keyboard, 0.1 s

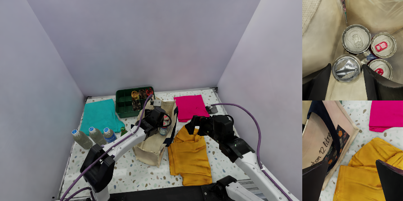R 217 669 362, -36 48 80, 92 32 22, 85. L 5 744 441, 7 61 79, 99 1 -10, 57. Camera 901, -2 78 62, 100 2 0

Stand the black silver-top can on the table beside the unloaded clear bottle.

L> d1 r4 w1 i1 x40
